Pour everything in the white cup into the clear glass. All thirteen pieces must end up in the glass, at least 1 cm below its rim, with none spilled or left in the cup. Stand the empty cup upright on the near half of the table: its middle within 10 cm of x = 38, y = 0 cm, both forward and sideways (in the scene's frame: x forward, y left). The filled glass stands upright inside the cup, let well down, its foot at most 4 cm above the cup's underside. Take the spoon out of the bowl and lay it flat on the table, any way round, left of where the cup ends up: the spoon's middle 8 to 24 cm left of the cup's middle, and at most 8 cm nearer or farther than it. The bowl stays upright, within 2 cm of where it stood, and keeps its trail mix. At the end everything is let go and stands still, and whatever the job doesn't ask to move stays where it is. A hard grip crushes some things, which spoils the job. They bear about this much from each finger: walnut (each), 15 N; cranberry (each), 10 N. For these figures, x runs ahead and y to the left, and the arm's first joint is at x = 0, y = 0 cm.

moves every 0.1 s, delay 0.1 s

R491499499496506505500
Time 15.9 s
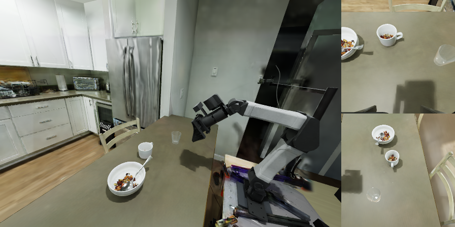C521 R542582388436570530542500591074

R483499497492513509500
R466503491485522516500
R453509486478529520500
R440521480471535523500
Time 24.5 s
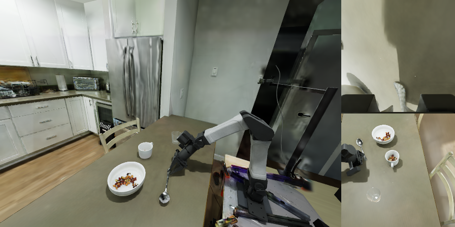C521 R511629370441580493578555471017

R502501500
R502501500
hold
hold
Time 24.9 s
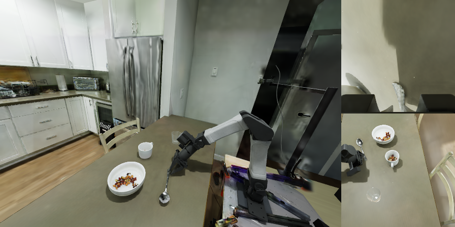C521 R511629370441581492579555471017

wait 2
R504496498500499498500
R507493498500498497500
R508484500505493499540
R506472504510487502540
R498462512521477508540
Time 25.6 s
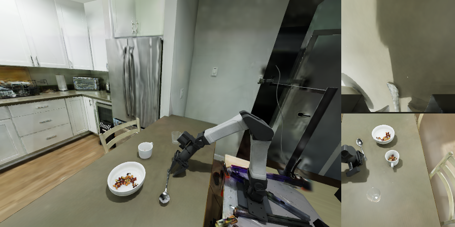C521 R513629370443582491581554476052

R494460518528468511522
R486463524536460515509
R480467528540455517500
R479476528542452517500
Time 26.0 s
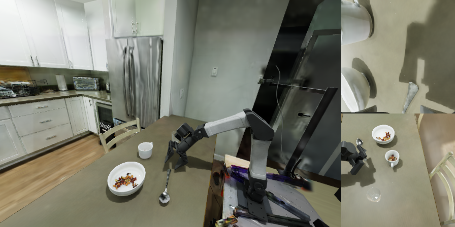C521 R509618378434575495573565520073

R480486527542452514500
R482489526542452513500
R481487526542452514500
R481484526543451515500
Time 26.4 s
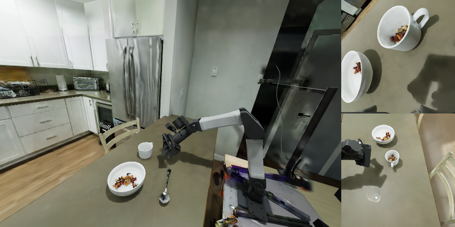C521 R502614387427568490542555572073

R481483526542451515500
R482484526542452515500
R482485525541453514500
R484487523536458513500
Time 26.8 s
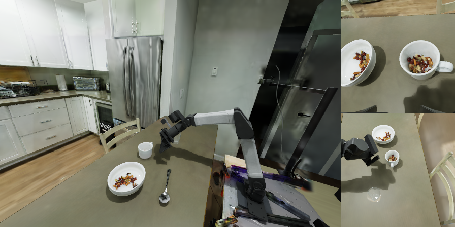C521 R496610395423562483500527596073

R484488520531463511500
R488490515522475508500
R491491510514484505500
R496494504507491502500
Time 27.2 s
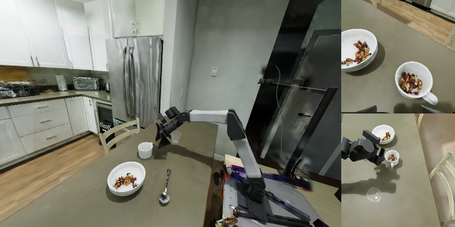C521 R490606402423558474466496594073

R498495501504495501500
R500497500502497500500
R500498499
R499497499
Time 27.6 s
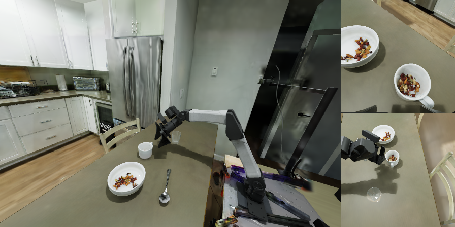C521 R489606403424559473462492592073

R499497500
R498497500
R499498500
hold
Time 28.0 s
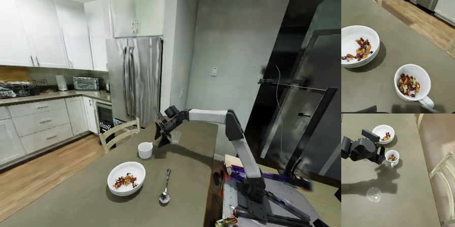C521 R489605403424559473461492592073

hold
hold
hold
hold
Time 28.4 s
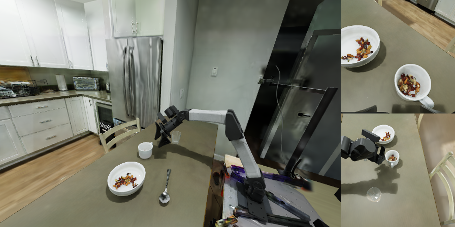C521 R489605403424559473461492592073

hold
R495500499500501501495
R490502498500502501495
R478506492500502501493
R467509489500502501493
R461512485501502502493
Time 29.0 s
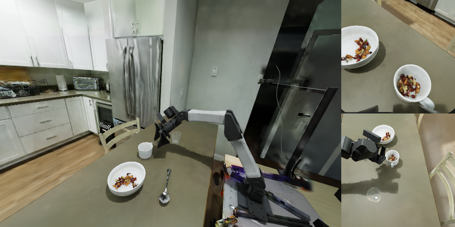C521 R486607402424559472462494592055

R461515484502502502493
R469518489502502502493
R474518496502503502493
R479517499502503502493
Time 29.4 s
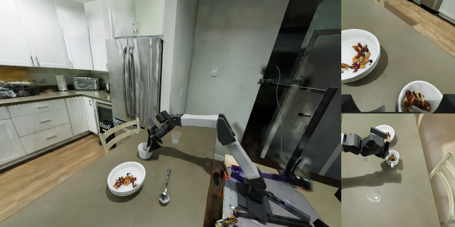C521 R476614395425559470459494591051

R482516501502504502493
R486511501502503502500
R490508501502503502494
R492503500502502502493
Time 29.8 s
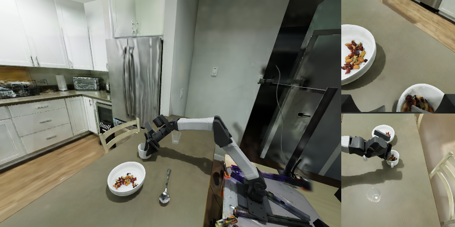C521 R473619395425559471460494592041

R493502499502502501500
R495503499502502500493
R496503499502502500493
R496502500501502500493
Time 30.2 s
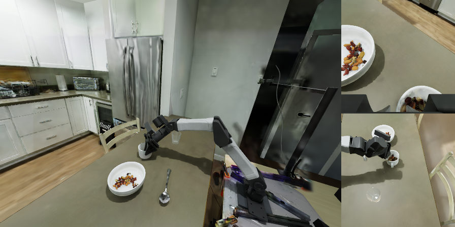C521 R473620395424559471460493591028

R496502500501502501493
R497502500501502501493
R497502500501501500495
R500503499500501499493
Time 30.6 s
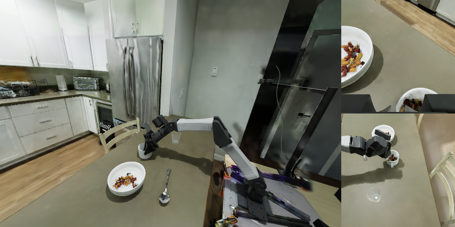C521 R471619395423558473461492592015

R502504500500501499495
R502504499499500499495
R502504499499500499495
R503504499499500499495
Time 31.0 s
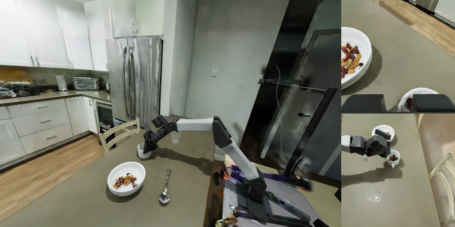C521 R471619395423558474462491592007

R503504499499500499495
R503504499499500498507
R504504498
R504504498
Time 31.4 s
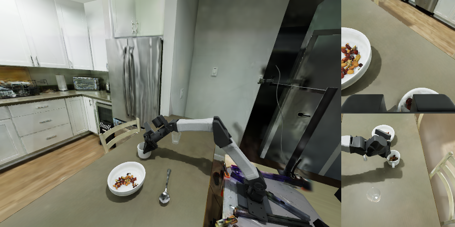C521 R470619396422557474462491592007

R504504498
R504504498
R504504498
R504504498
R504504498
R504504499
R504504498
R504504499
R504503499
R504503499
R503503499
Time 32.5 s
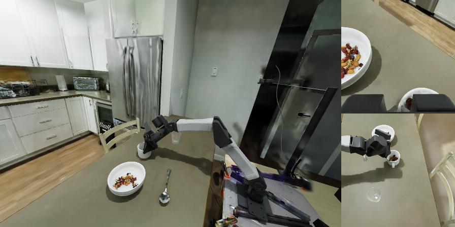C521 R471619395422557474462490592007

R503503499
R503503499
R503503499
R502503499
R502502499
R502502500
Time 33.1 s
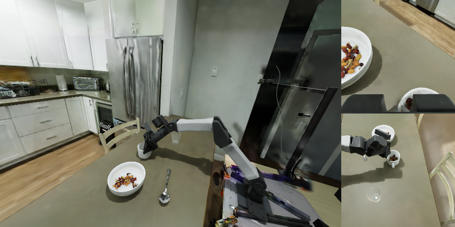C521 R471619395423558474462491592007

R501502500
R501502500
R501502499
hold
hold
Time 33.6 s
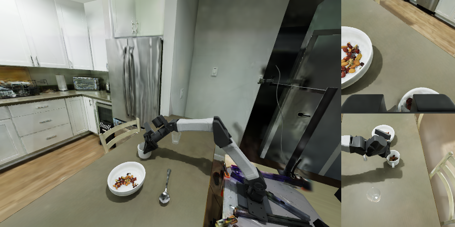C521 R471619395423558473462491592007

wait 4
R502498500500500500490
R504494499
R508483499499501499494
R512472498499502499494
R509456505499509504494
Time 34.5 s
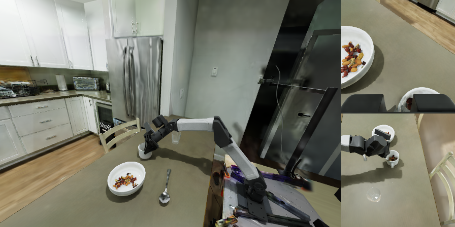C521 R474619394425561473462495592007

R502439514499516511494
R496430527498528517494
R491421540499537523494
R490422550499545525494
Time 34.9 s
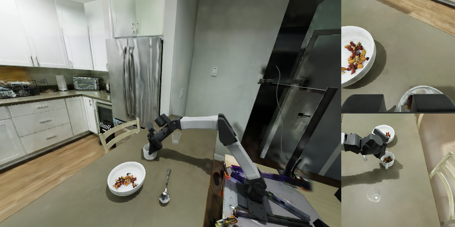C521 R481618394426565483483506598007

R491423557499549526494
R495428560499552525495
R497431560500552524495
R497428560501553524495
